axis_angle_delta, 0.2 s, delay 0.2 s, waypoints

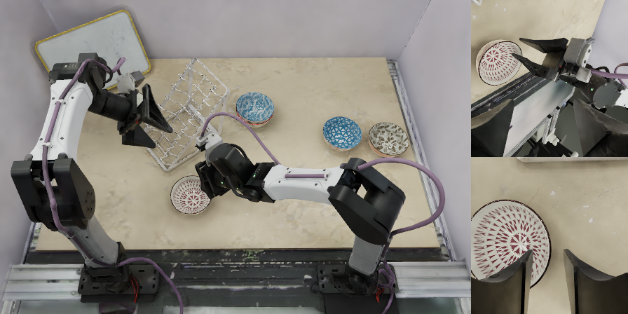R 249 82 68, 46 59 -67, 66 -73 -19, 35. L 298 193 239, 8 -74 -67, 12 -66 74, 68. Camera -165 15 963, 48 -1 -87, 0 -100 1

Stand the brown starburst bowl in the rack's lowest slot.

right position: 0.8 1.2 -1.2; rotation: 0.72 -0.38 -0.58 2.3; gripper: 3.4
left position: -0.1 0.1 0.1; rotation: 0.28 -0.26 0.92 0.2; gripper: 6.8
